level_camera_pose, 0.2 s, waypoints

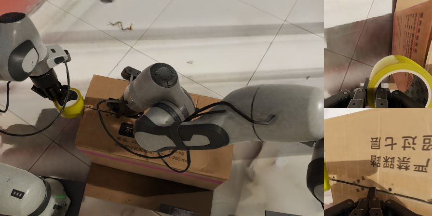R -149 862 363, -43 90 9, 88 44 -19, 0. L -368 869 413, 6 97 -22, 99 -9 -14, 15. Camera 1151, 0 91 41, 100 0 0
R463716341457590509588544481000 L408717353506597478599491486015

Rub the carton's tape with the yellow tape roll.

R464720340458591508589542481000 L410714353507598479598490486000
